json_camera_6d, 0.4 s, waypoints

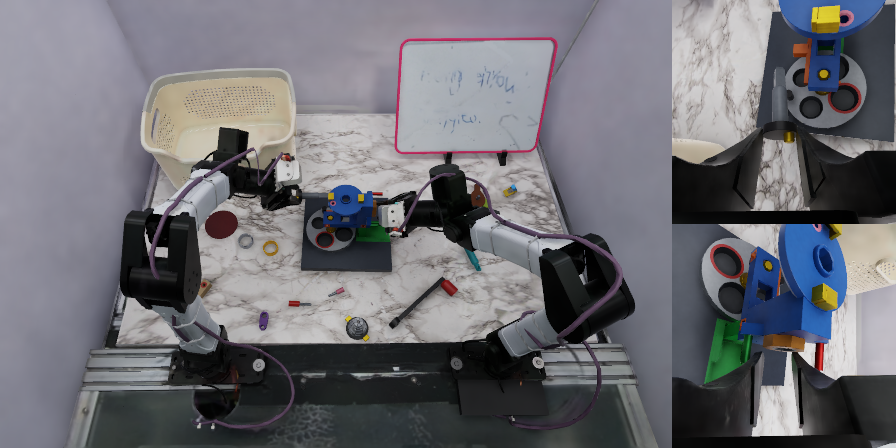R 104 -31 950, -87 -1 50, -10 -97 -20, 28. L -93 -71 963, 85 7 53, 11 94 -32, 34. Camera 940, 1 -49 -87
{"right": {"position": [0.104, -0.031, 0.950], "rotation": [-0.491, 0.224, -0.842, -0.101, -0.975, -0.200], "gripper": 0.028}, "left": {"position": [-0.093, -0.071, 0.963], "rotation": [0.519, -0.326, -0.790, 0.112, 0.942, -0.315], "gripper": 0.034}}

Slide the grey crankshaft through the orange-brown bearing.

{"right": {"position": [0.100, -0.034, 0.945], "rotation": [-0.461, 0.252, -0.851, -0.106, -0.968, -0.229], "gripper": 0.029}, "left": {"position": [-0.085, -0.057, 0.954], "rotation": [0.431, -0.373, -0.822, 0.041, 0.918, -0.395], "gripper": 0.000}}
